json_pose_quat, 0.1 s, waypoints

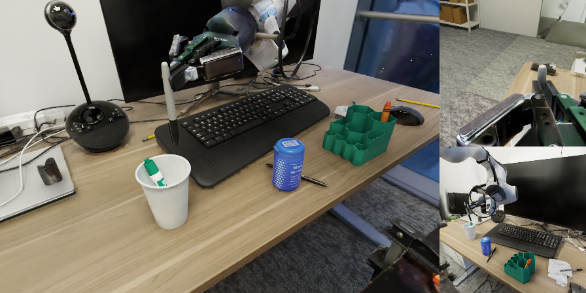R 597 342 254, -38 89 -25, 91 41 8, 10. Camera 252 455 368, 75 -39 -54, -48 -87 -4
{"arm": {"position": [0.597, 0.342, 0.254], "rotation": [0.498, -0.409, -0.676, -0.357], "gripper": 0.010}}

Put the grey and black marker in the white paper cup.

{"arm": {"position": [0.605, 0.357, 0.241], "rotation": [0.523, -0.433, -0.647, -0.347], "gripper": 0.000}}
